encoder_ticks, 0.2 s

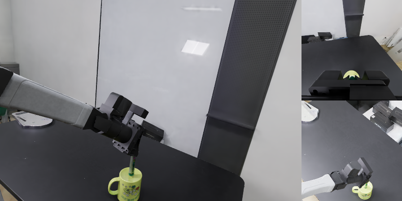R joints -9 83 55 -5 4 3, 403 -77 188, 80 -21 -56, -25 -97 0, 16. Camera -99 -365 559, 86 43 -28, 48 -87 14
1942,2997,2670,1986,2098,2081,16

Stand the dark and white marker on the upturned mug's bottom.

1944,2975,2666,1962,2098,2085,48
